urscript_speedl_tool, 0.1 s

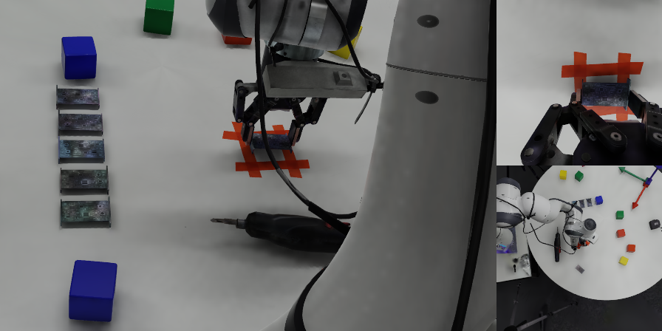R 172 680 731, 2 99 -12, -98 0 -19, 63. Camera 701, 14 71 69, 98 -20 0

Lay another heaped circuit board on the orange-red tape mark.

speedl(in_tool([-0.007, -0.003, 0.019, 0.00, 0.00, 0.00]), a=5)
rq_move(184)
